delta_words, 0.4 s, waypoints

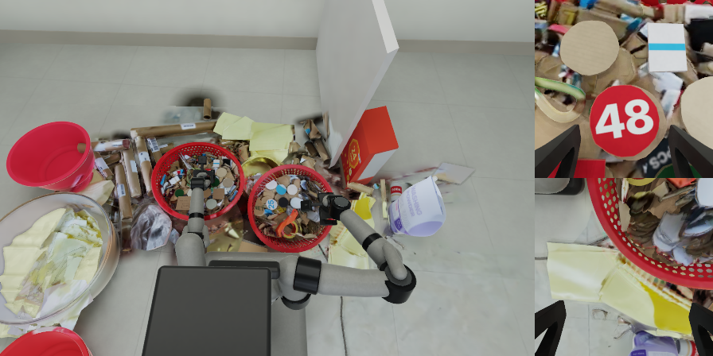R 255 1096 426, 0 100 1, 0 -1 100, 89. L -307 1321 742, 1 76 65, 100 0 -1, 62. Camera 1504, 1 88 48, 100 -2 0

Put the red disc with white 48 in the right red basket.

R right 0 L down 6 away 7 tipaway 0 close 1
